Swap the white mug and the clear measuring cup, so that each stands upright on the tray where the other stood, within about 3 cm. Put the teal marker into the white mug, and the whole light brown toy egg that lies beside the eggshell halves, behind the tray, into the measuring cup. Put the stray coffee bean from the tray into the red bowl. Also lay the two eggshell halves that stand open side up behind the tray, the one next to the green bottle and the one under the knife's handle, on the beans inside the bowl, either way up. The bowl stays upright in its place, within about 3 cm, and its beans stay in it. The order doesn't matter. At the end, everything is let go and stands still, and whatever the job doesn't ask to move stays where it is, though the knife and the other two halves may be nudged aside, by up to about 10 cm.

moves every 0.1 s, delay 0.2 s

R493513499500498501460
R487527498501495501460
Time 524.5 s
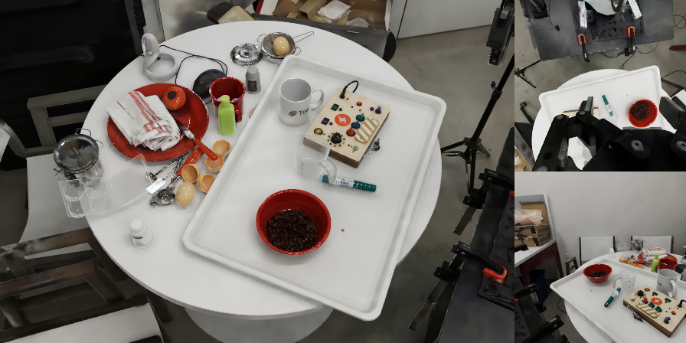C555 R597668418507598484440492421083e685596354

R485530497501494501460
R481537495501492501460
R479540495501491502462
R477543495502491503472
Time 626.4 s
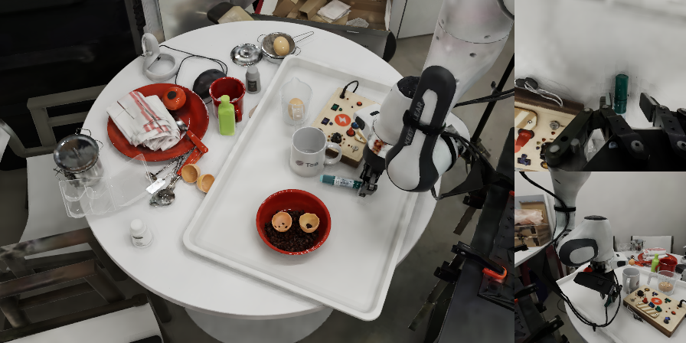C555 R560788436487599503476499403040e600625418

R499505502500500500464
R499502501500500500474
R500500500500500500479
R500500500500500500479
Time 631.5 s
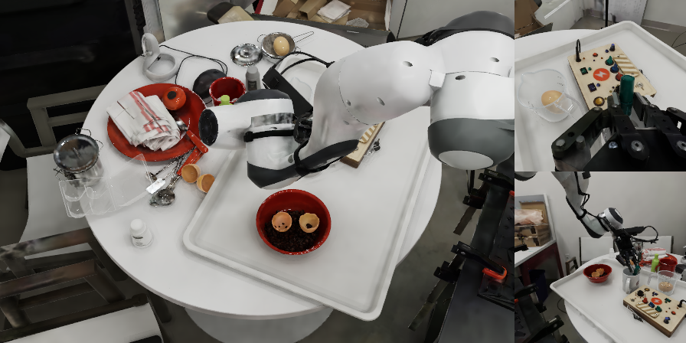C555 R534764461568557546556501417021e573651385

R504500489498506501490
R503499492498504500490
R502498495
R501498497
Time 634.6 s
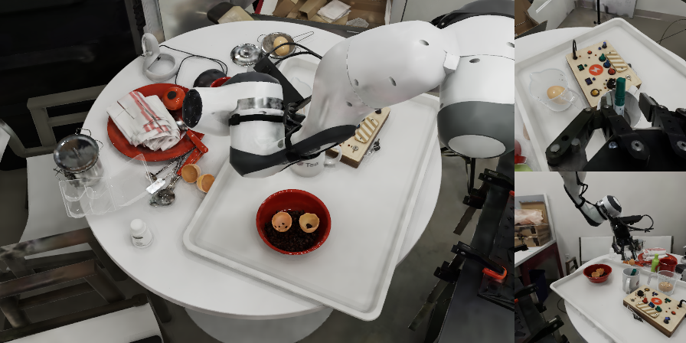C555 R526748453565565539550502414047e577640385

R497449494486498518527
R499459494488498516518
R501477494492498511509
R502492496495497507500
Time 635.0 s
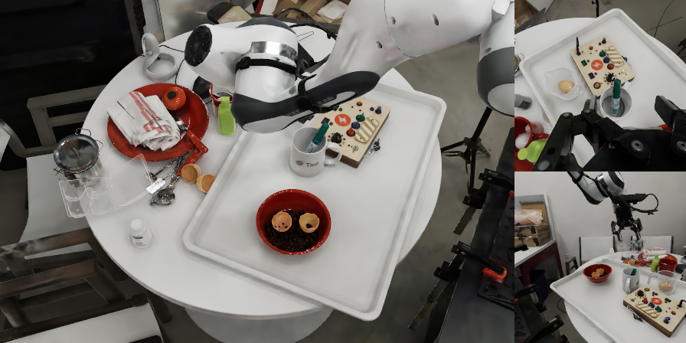C555 R523730452552580530549501413083e585624386

R501503497497497503500
R499508500498497502500
R497508502498497502500
R496506504499498502500
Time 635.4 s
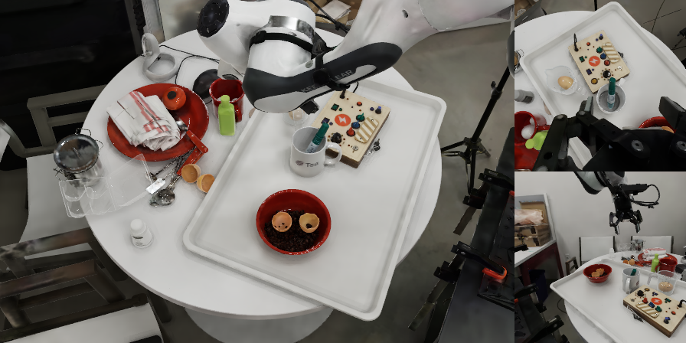C555 R524726450549583528549500413083e590617386

R497503504
R498501503
R498500502
hold
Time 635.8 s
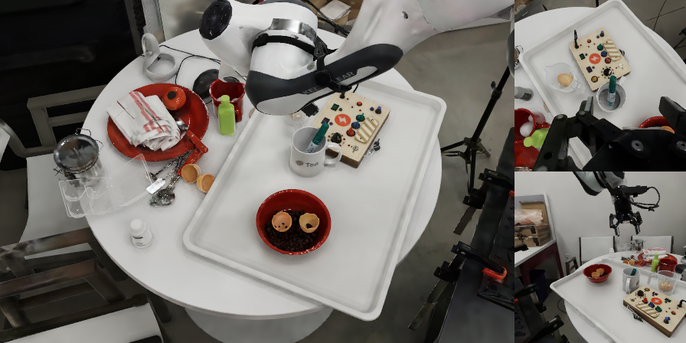C555 R524728450547584528551500414083e590617387

hold
hold
hold
hold
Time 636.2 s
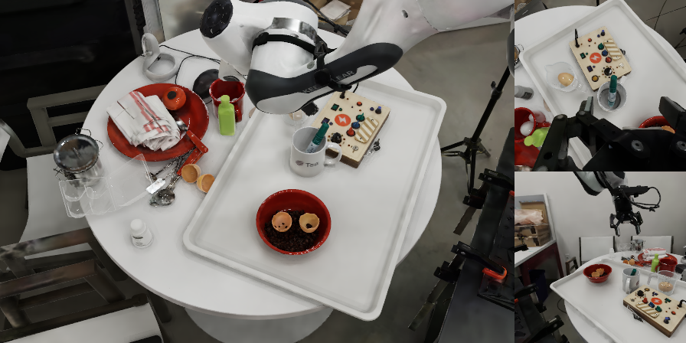C555 R524728451547584527551500414083e590617387

hold
hold
hold
hold
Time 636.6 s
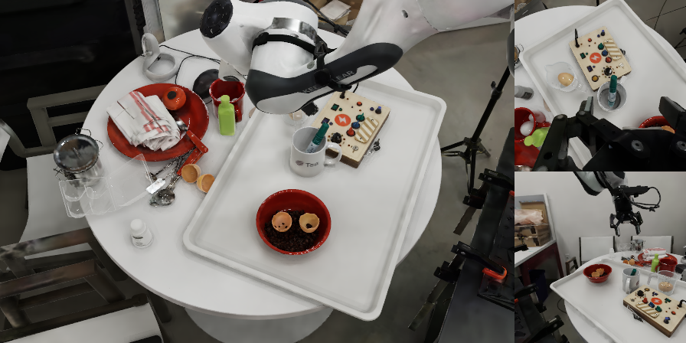C555 R524728451547584527551500414083e590617387

hold
hold
hold
hold
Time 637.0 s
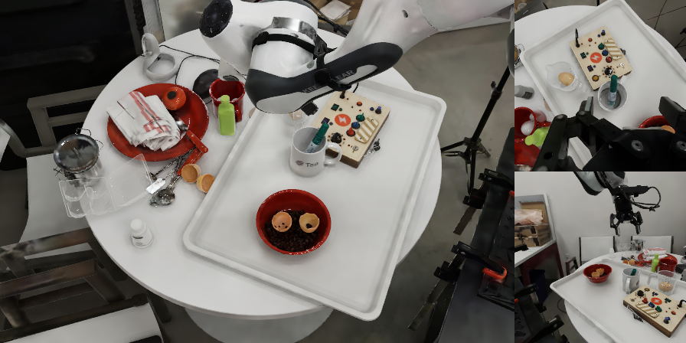C555 R523728451547584528551500414083e590617387

done
